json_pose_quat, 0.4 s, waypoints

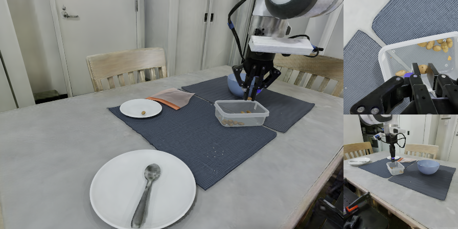R 471 -54 95, 0 0 -100, 69 72 1, 18. Camera 194 504 324, 66 -59 -47, -65 -76 5
{"arm": {"position": [0.471, -0.054, 0.095], "rotation": [0.000, 0.372, 0.928, 0.003], "gripper": 0.018}}

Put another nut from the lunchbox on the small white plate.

{"arm": {"position": [0.605, 0.017, 0.086], "rotation": [0.000, 0.318, 0.948, 0.000], "gripper": 0.000}}
